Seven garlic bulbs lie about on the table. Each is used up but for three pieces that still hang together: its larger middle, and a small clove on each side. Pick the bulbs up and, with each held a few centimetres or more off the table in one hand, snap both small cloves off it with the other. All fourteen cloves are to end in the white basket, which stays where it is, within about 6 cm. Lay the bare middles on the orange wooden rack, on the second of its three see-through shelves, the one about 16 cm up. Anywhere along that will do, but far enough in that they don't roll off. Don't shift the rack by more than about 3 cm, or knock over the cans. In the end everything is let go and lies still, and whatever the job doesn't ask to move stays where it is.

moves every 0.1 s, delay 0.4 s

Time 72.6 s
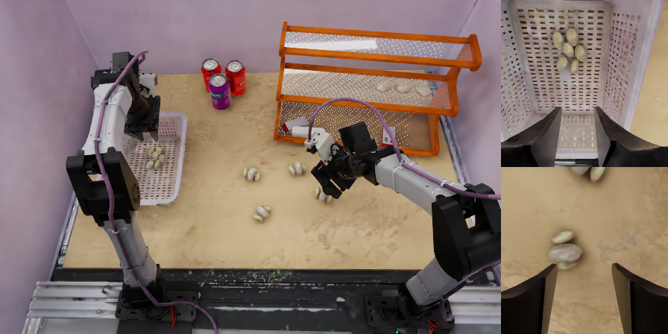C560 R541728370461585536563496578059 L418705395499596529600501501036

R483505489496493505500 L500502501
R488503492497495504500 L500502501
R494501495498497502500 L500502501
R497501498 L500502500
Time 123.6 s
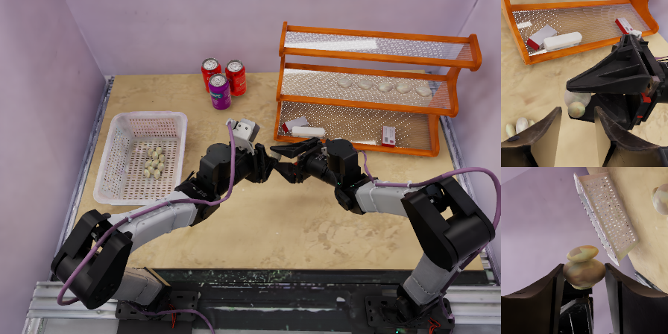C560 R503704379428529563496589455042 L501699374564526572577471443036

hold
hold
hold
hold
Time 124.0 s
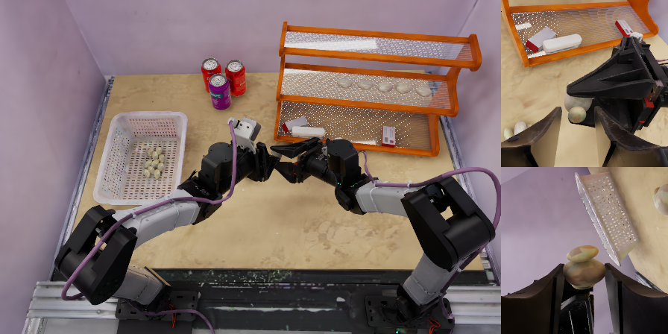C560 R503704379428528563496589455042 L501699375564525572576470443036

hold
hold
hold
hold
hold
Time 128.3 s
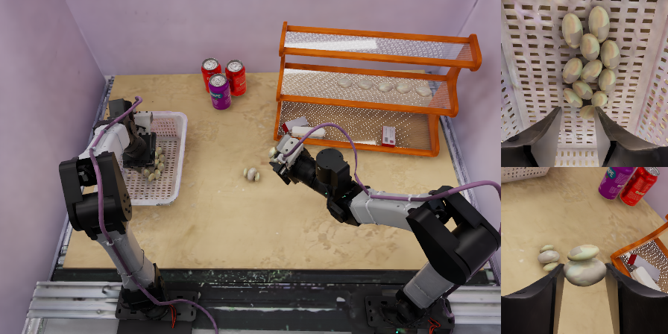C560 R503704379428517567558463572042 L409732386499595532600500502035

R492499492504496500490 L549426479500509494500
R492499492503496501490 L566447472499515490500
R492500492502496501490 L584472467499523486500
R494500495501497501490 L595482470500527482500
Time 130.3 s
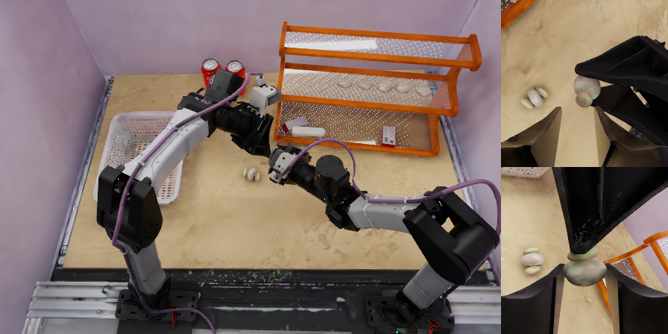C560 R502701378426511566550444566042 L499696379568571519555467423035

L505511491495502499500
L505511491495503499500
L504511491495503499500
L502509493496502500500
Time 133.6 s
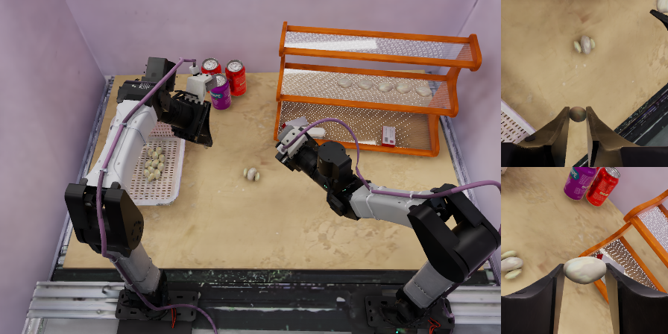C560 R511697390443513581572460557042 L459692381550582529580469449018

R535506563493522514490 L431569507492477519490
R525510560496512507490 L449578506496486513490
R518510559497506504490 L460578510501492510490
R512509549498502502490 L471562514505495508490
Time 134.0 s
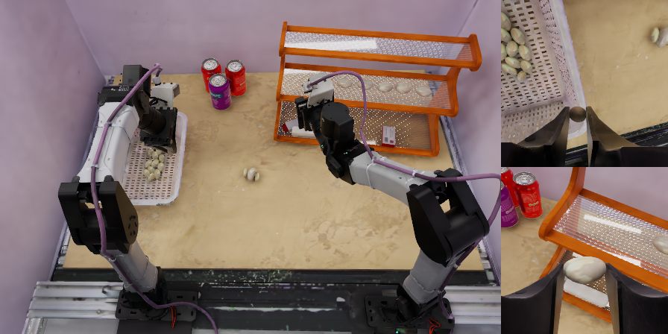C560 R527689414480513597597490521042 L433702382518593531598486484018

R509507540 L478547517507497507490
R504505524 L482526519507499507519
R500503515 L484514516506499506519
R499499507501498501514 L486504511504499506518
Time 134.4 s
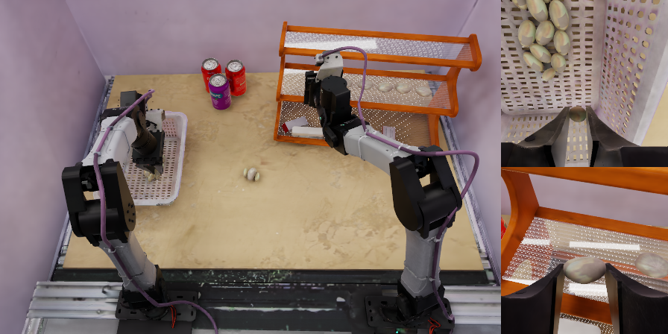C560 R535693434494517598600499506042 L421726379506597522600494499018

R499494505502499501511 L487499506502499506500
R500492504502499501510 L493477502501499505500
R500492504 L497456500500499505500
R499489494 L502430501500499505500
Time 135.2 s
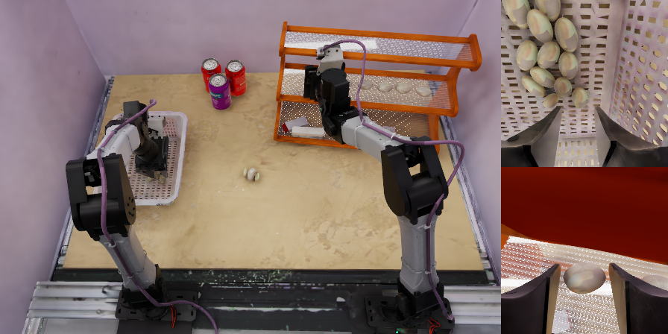C560 R537698442495519598600499505052 L420731382505597526600495500036

R473481418497493496508 L495484486495497504500
R459496430490484490506 L494491491497498505500
R451515440482476482500 L494491496499498505500
R442537448474467476500 L493491500501498505500
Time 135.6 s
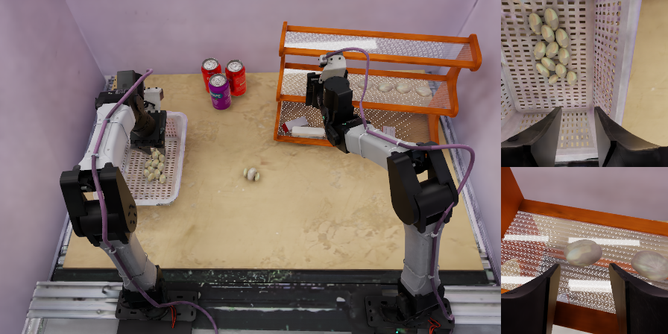C560 R537698431494520598600499506053 L423708386504595532600496499036

R435554448468459471500 L493490501501498505500
R430556447465454472500 L494491502502499504500
R428563444463452473500 L496492503502499503500
R432570439462452475500 L498496501
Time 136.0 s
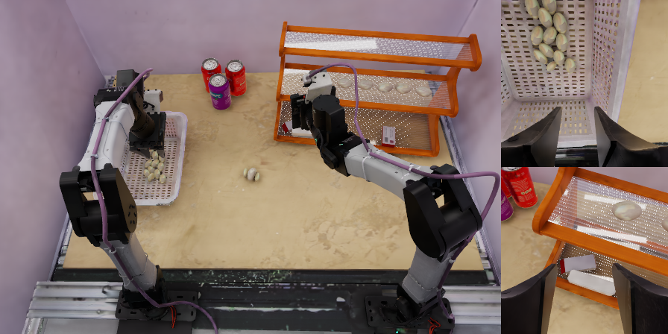C560 R524696411481528594597493522059 L423708383504596527600496500036

R436570435461453477500 L499497500
R453564441467461482500 L500498500
R469556449473469487500 L500498501
R490540459482480491500 L500498501
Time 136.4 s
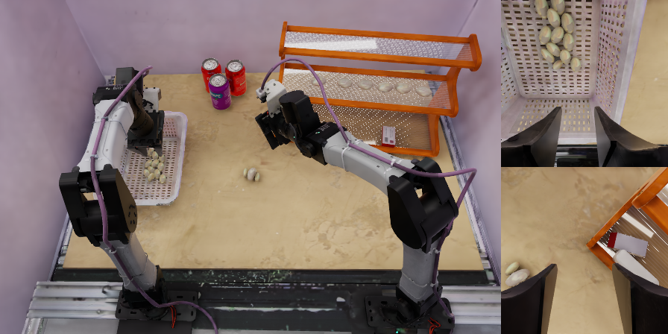C560 R501707401457559569578485561059 L422706383500596527600499501036

R499523473489488495500 L500498501
R499507483494492498500
R498501488497494499500
R498501489497495499500
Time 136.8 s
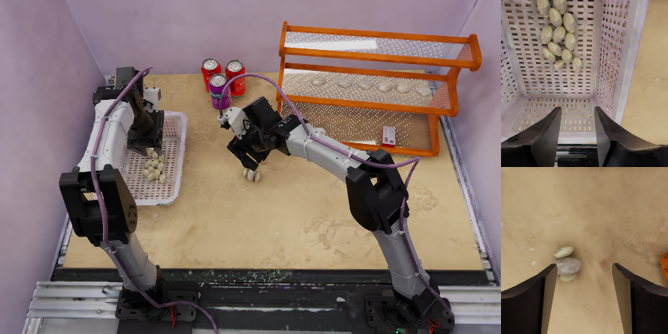C560 R485727389451581532551497586059 L422706383500596527600500501036

R498500490498496499500
R498500490498496499500
R498500491498496500500
R497500491498496500500
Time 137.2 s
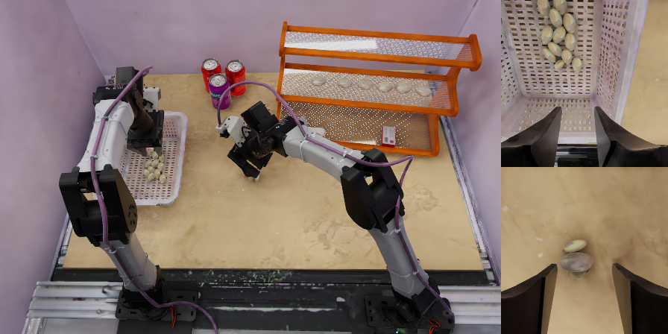C560 R485730386451584525546500589059 L422706383500596528600500501036

R497499493498497500500
R498499495
R499498498
hold
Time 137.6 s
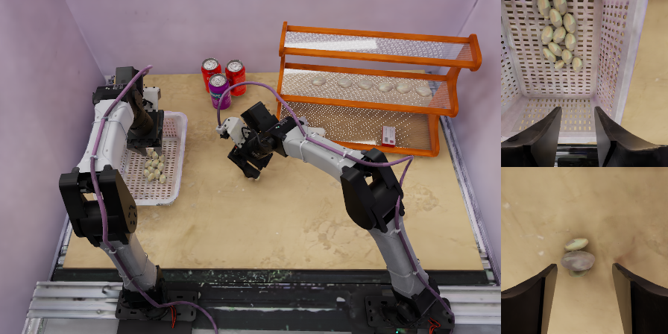C560 R485731385451584524545501589059 L422705383500596528600500501036

R500499502
R500499502
R500499502
hold
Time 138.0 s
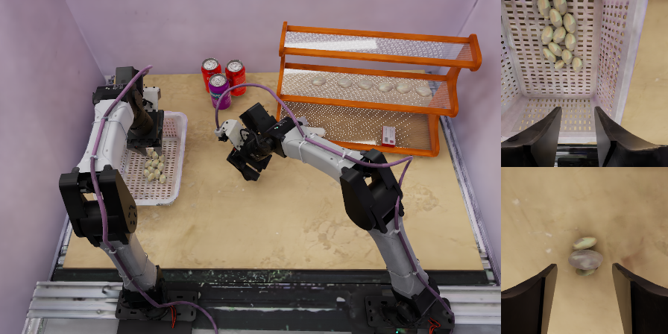C560 R485731383451585521543502590059 L422705383500596528600500501036

hold
R500506501
R500511501
R499521501501499500500
R499531501
R500533499500498499500
R501530499
R500520499
R500512499
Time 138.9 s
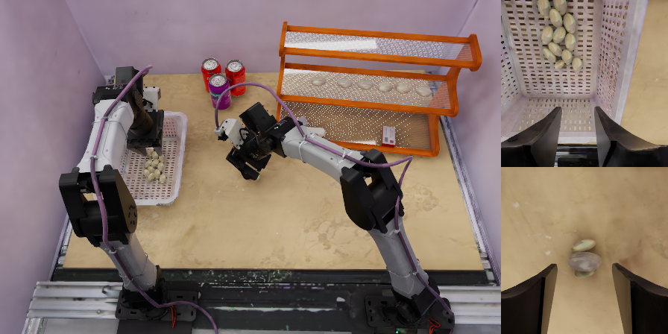C560 R484731384450584522543502590059 L422705383500596528600500501036

R500510499
R501510498
R502510497
R502510497
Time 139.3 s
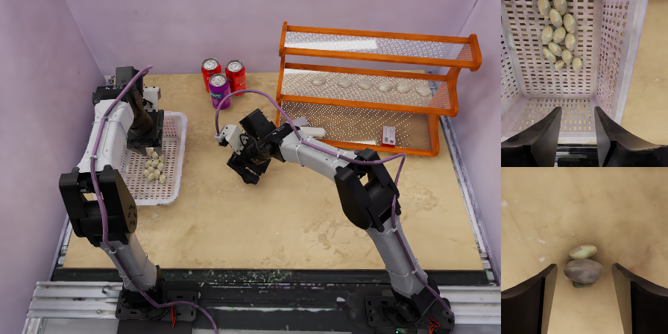C560 R484737384451584521542501591059 L422705383500596528600500501036

R502510497499500499460
R501506498499500500460
R500504499499500500460
R500503499499500500460
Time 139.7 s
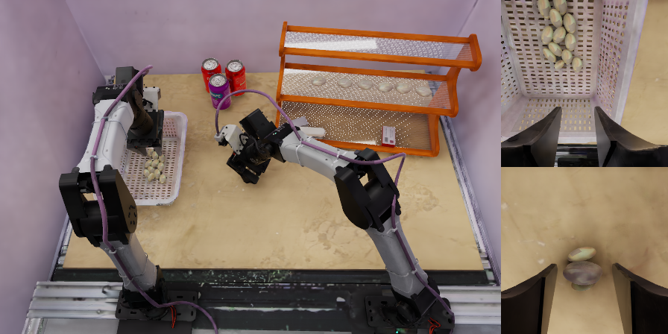C560 R484737384450584522541501591059 L422705383500596528600500501036

R501503499499500500460
R501503499499500500460
R501503499
R501503499
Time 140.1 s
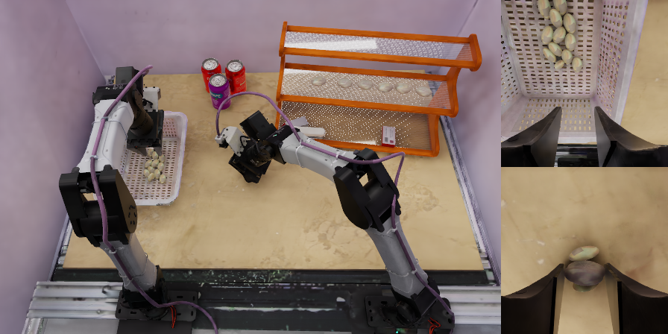C560 R484738384450584521541501591042 L422705383500596528600500501036

R501503499
R501503499
R501503499
R501503499
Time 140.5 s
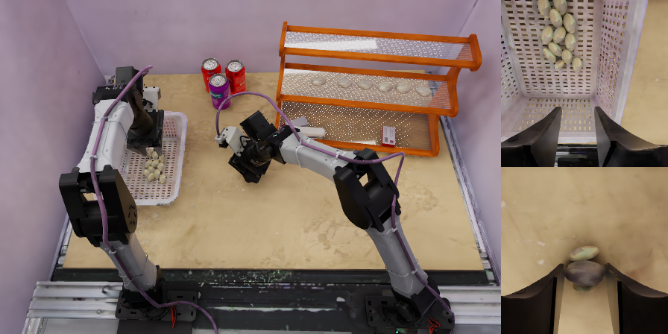C560 R484738384450584521541501591042 L422705383500596528600500501036

R501502499
R501502499
R501502499
R501502499
R501502499
R501502499
R501502499
R501495498 L513498499501505497500
R500487498 L525496498502509493500
R504470497504499502490 L553490496504519485500
R507453496509499505490 L578486494506529477500
R517437492524497512490 L595484491507536472500
R526421490538496519490 L602485489506539469500
R526404498554496527490 L603488487505541468500
R517387514567497534490 L603489486504541467500
R509380527572500537490 L603487486504542466500
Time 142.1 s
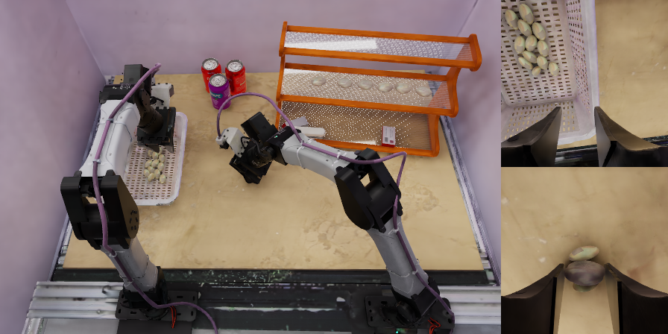C560 R486738382449584521540501592042 L435701384515594532598489486036

R510382527571503537490 L603487488503542465500
R508396526559505531490 L594494492502536470500
R507405525548507526490 L585500494501530474500
R503413526536507520490 L565509494500520482500
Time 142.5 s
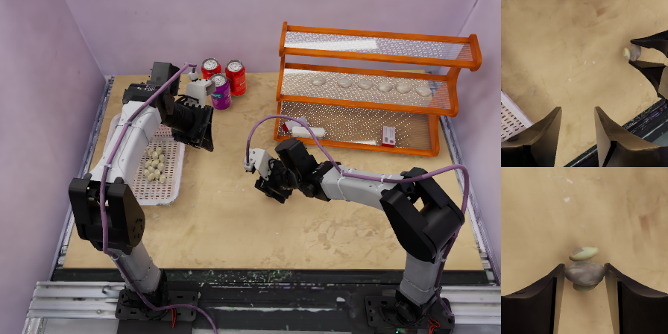C560 R499729369436567538534480592042 L463696381550582527580467451036

R502421524527507516490 L551514497500513487500
R503433520520507513490 L535515500499507491500
R506443517516507510490 L526518500497504494500
R507449515514507509490 L517521497494503496500
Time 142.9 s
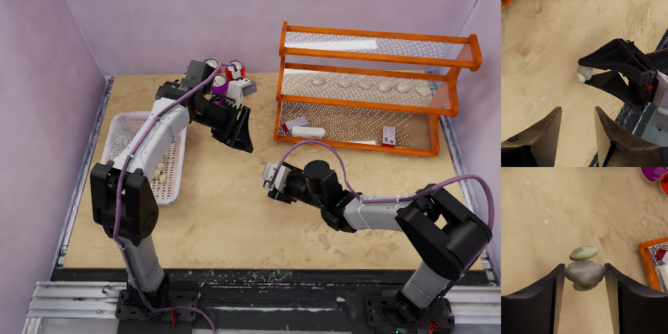C560 R500719370424534556538454580042 L490694379575566508551452429036

R507452515513507508490 L511522494492502498500
R506456513511506508490 L508522492492503499500
R504468509508505506490 L507521491492503499500
R501482506504503503490 L506521491492503499500
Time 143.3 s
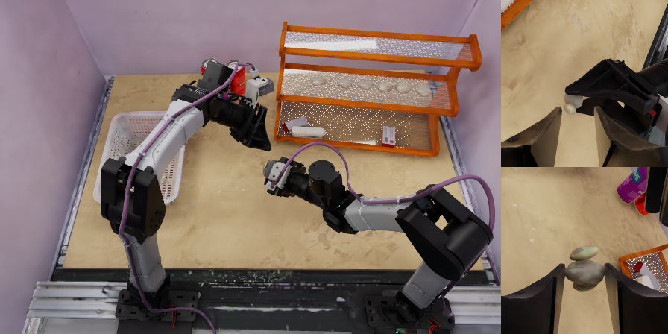C560 R499712372423524559541448575042 L499693380580560507542453422036

R499494503 L506521491492503499500
R497499502 L505520491492503499500
R497501500 L503512494495502499500
R497503499 L502503496
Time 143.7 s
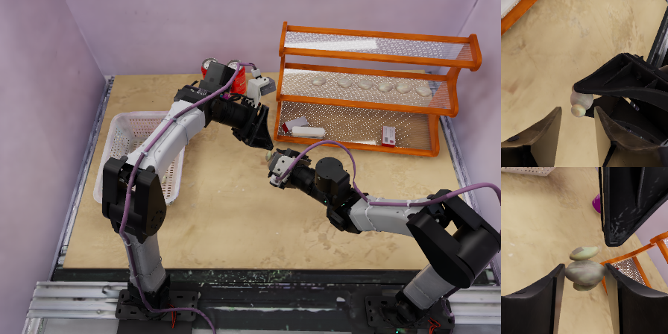C560 R501702375425512565549444567042 L500693381580559508542453422036

R498505498 L501497499
R498505498 L500496500
R498505498 L500496500
R498505498 L499497500
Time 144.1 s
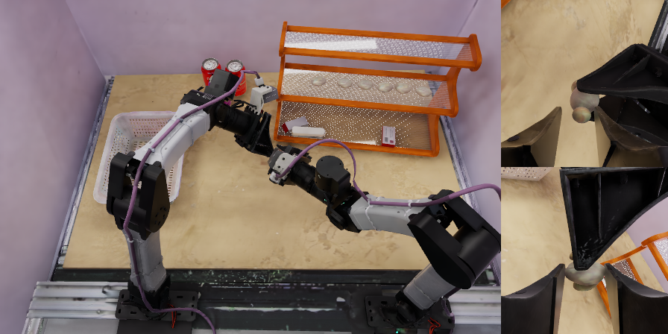C560 R501700376426510566550444565042 L502699379580559502541447425036

R498505498 L499497500
R499504499 L499497500
R499504499 L499497500
R500503500 L499497500
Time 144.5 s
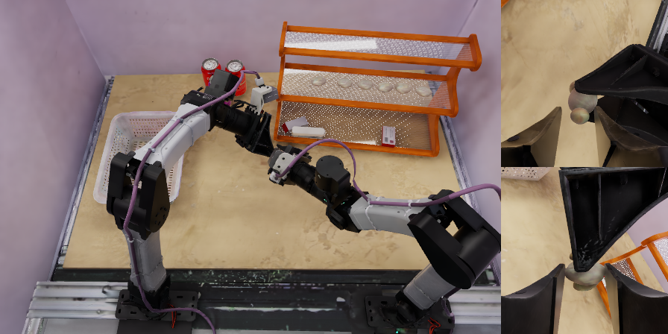C560 R501700377426510566550444565042 L502699378581559501540447425036

R500502500 L499497500
L499497500
L499498500
R499502499 L500498500
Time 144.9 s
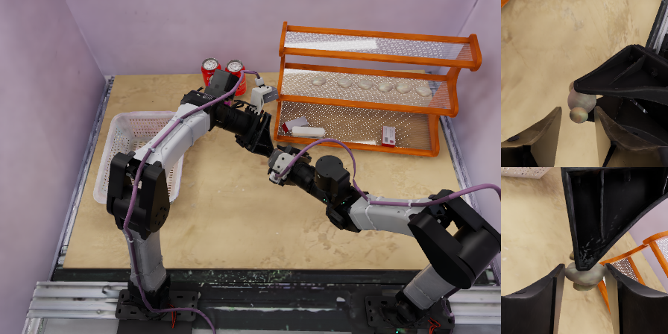C560 R501700376426512566550444566042 L502699378581559501540447425036

L499498500
L499498500
L499498500
L499498500500500500464
L500498500500500500464
L500499500500500501477
L500499500500500500483
L500499500500500500483
L500499500500500500483
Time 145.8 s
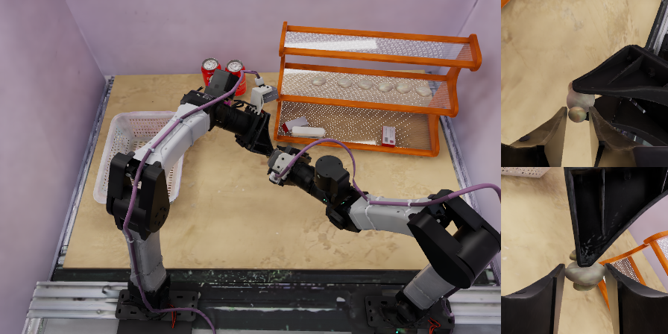C560 R501701376426512566550444566042 L502699378581559501540447425021

L496496500
L492494501
L483488502
L475482503
L463474506
R503504501 L452469510
R507511502497503498490 L437471513501496503490
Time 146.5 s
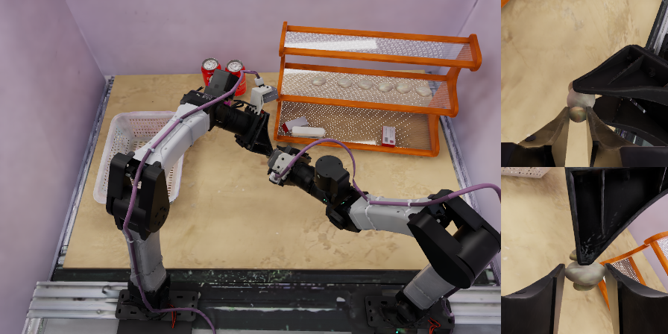C560 R501701376425512565549444566042 L502699378581559501540447425018

R513522503494505495490 L423477516501492507490
R519535505483508498490 L404498517499481517490
R513524503479507506490 L403517506496476525490
R507511501471508519490 L409531493492472530490
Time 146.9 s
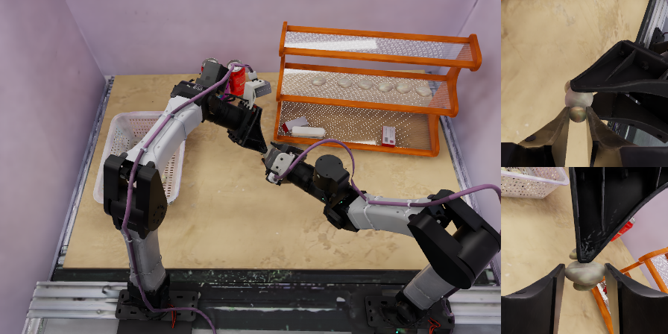C560 R497693375421503562549443565042 L497691377583556497535445424018

R503503500466509528490 L409535490491470533490
R501497501461511535490 L403538494490465534490
R500490502460513539490 L396540499490462534490
R498484503460514542490 L395542498489460534490
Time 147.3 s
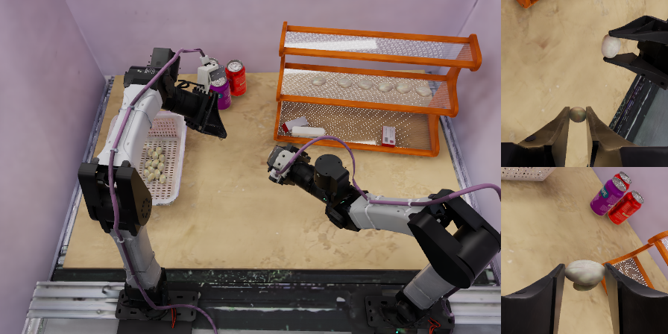C560 R501701376426513566553451569042 L470687383574566514556451433018

R497480503461515544490 L396541499490460534490
R497479503462516545490 L404545501492463531490
R497478503463516545490 L411550501494467528490
R497477504464517546490 L429566502496477521490
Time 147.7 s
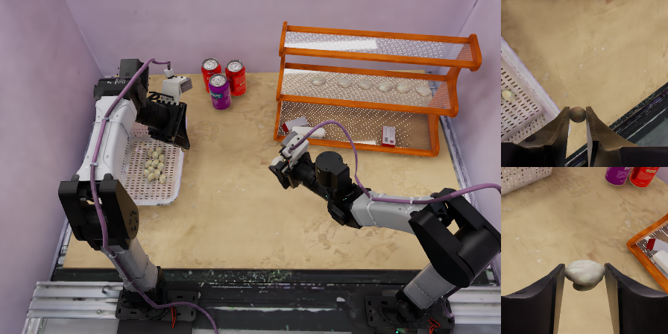C560 R503707376431521569569494572042 L444694380546585527585467458018

R497477505465517546490 L444578504498485515490
R497478505465518547490 L460579507500492510490
R497480505466519547490 L469575511502495507490
R498483505466519547490 L477559514503497506490
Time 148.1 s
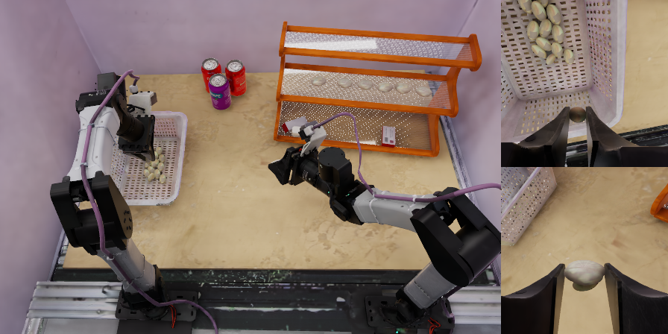C560 R505708377436525572574545550042 L419706378513595528599489491018

R499487504466519546490 L482545512503499505490
R501491504466520546490 L486528510502499505519
R503494503466520546490 L487520506501500505519
R502494503472518539490 L491507502498499504518
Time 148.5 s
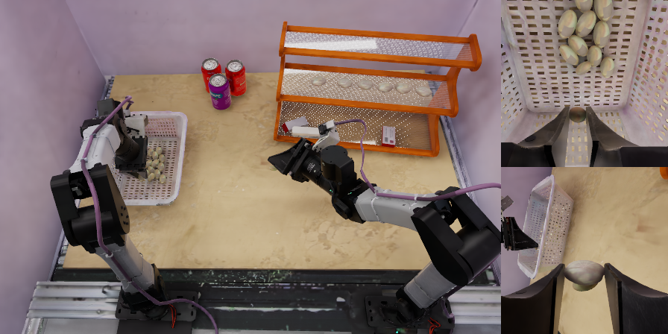C560 R505706378440527575555582515042 L410726377504596526600495500018

R500492502479514533490 L494496497497499503500
R498490501488509523490 L500469496496499503500
R498491500494505515490 L505442497497499503500
R497491499498502509490 L515424499503500504500
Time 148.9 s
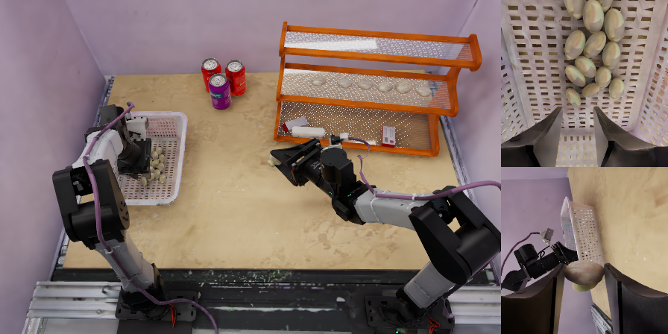C560 R506706379445530578519595476042 L408731380503595531600497500034

R496491498501500506490 L526421495507501505500
R495491497502500505490 L548445484518505504500
R495492497502499504490 L564468481528508503500
R495492497502499503490 L576486482538510499500
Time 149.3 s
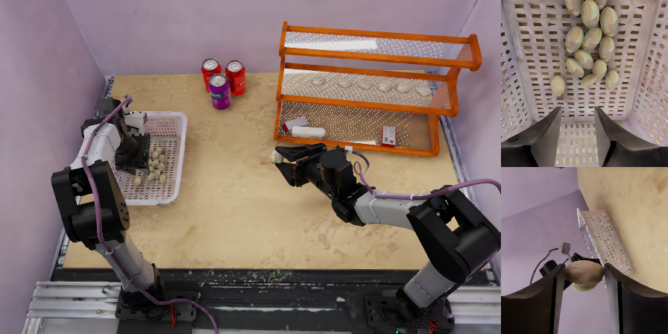C560 R507706380449532580498592461042 L409722381503595531600497500036

R496493498502499502490 L580489493547511495500
R497495498 L580484509553511487500
R498497499 L581479516555510481500
R499498499 L583474518549512476500
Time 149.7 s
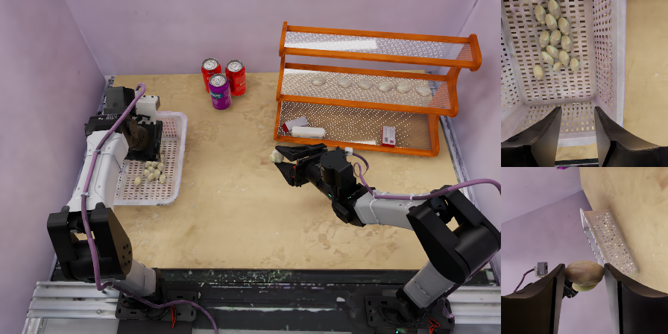C560 R507705380449531580494592460042 L427703375506587549599500488036

L585468517542513474500
L587465514529515477500
L587466509518516481500
L579476511510514487500
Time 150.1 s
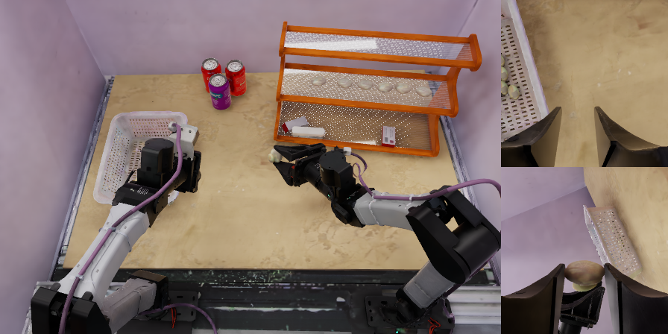C560 R506704380448529580493592462042 L454704366528558577594497467036

L569482515506511490500
L552483527506505492500
L539486534506501492500
L526489533506498494500
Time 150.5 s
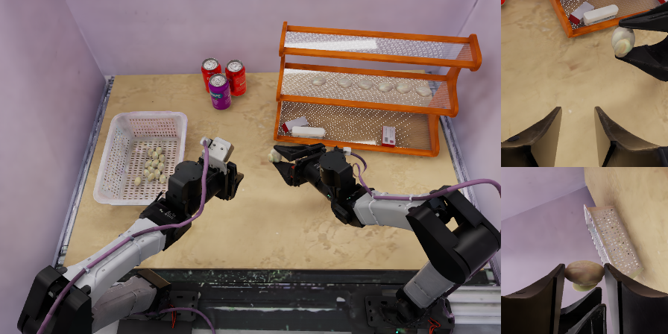C560 R506704380448529580493592462042 L482701364555533576583490444036

L520491529505497494500
L514489522505497495500
L511487517505498495500
L508488514505498495500
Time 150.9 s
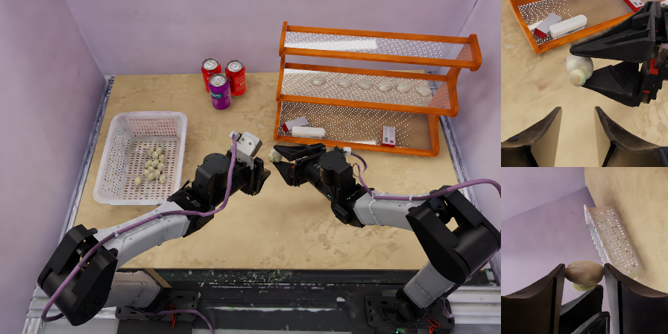C560 R506704380448529580493592462042 L497702369563531571577488437036

L506490512505498496500
L506491512504498496500
L505493511503498497500
L505494511503498497500
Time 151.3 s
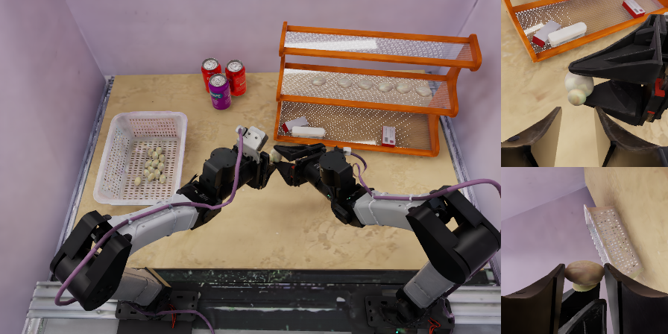C560 R506704380448529580493592462042 L500702372563530572577487437036

L504494509503498497500
L502494507503498498500
L500494505502498498500
L500495503
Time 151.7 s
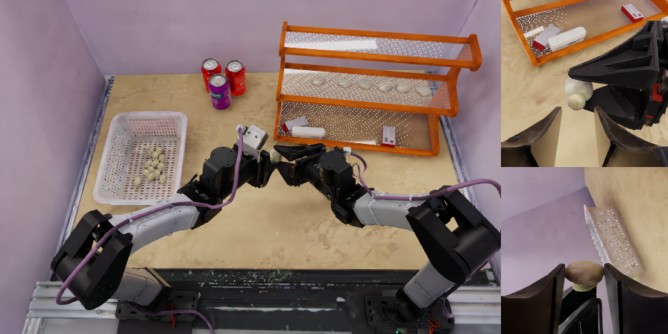C560 R506704380448529580493592462042 L501701373563528572577487437036

L499499502
L498502501
L498503500
L498503500
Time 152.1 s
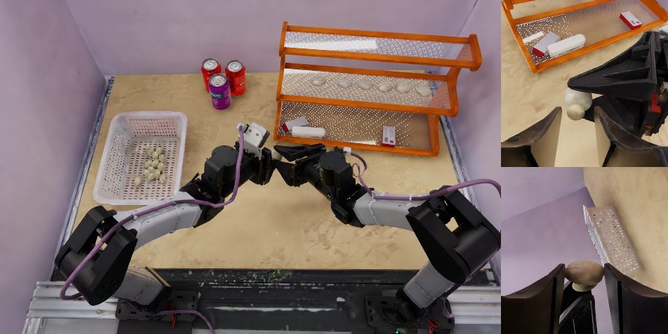C560 R506704380448530580493592462042 L502699375564525573577486437036

L499503500
L499503499
L499503499
L499503499
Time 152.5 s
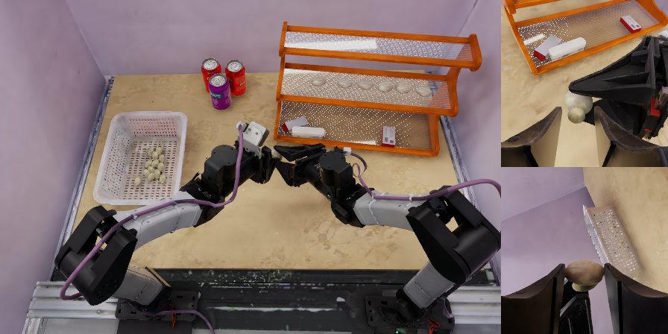C560 R506704380448530580493592462042 L502699375564524573577486438036

L500503499
L499503499
L499503499499500501464
L499503499499500501464
L499502499499500501477
L500502499500500501483
L500502499500500501483
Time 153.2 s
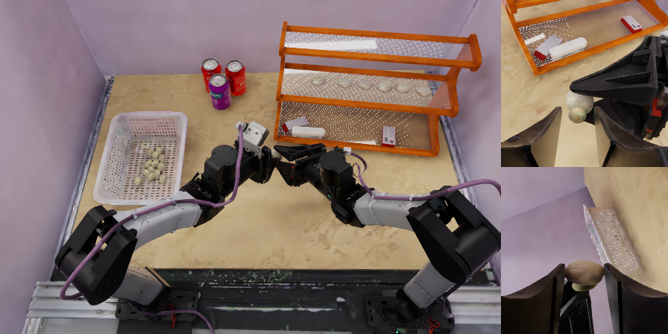C560 R506704380448529580493592462042 L502699375563524574577486438030

L500502499500500501483
L496501496
L493499493
L485497486
L478495479
R502500502 L467492469
R506503505 L461491463
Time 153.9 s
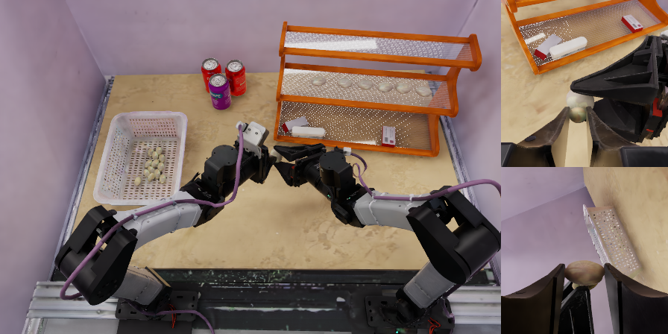C560 R506704380448530580494592461042 L502699375563524574577486438018

R513507512500506498490 L450493463497499503490
R522511521499511496490 L441497467494496506490
R531512534505515487490 L426508486485487514490
R516506525510507479490 L421526500475483522490
